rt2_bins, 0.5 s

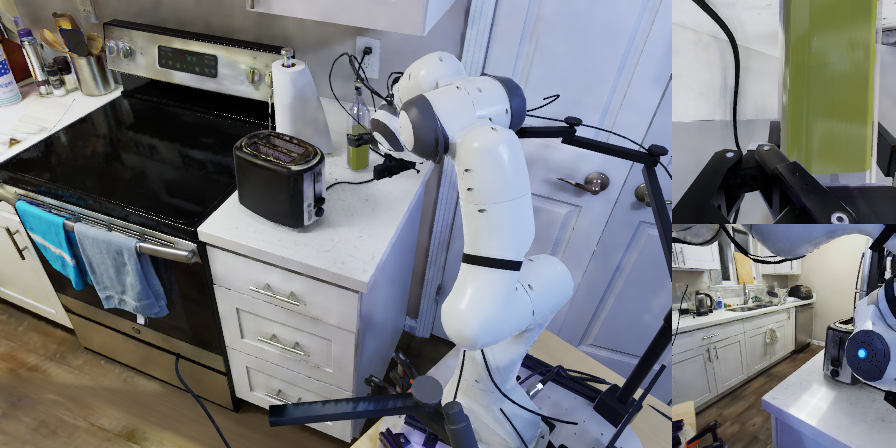R 702 -350 116, 91 -21 -35, 22 98 -1, 65. Camera -222 630 863, 56 -54 -63, -69 -73 1

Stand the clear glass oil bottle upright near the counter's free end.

0 128 128 127 128 127 128 186
